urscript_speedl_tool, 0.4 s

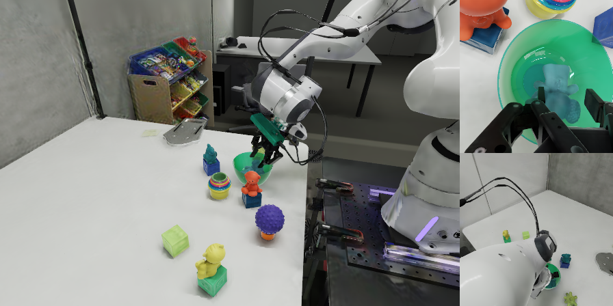R 100 553 801, -45 89 6, -51 -31 81, 53. Camera 640, 0 54 84, 100 0 0

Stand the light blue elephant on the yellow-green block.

speedl(in_tool([-0.002, 0.000, 0.000, -0.01, 0.00, 0.01]), a=5)
rq_move(100)
